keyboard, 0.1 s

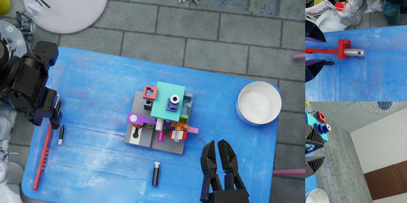R 137 890 88, -11 12 99, 94 34 6, 21. L -267 1034 164, -4 97 -25, 98 -1 -19, 32. Camera 1089, 0 98 21, 100 0 0

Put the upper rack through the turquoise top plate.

L> a1 f1 s1
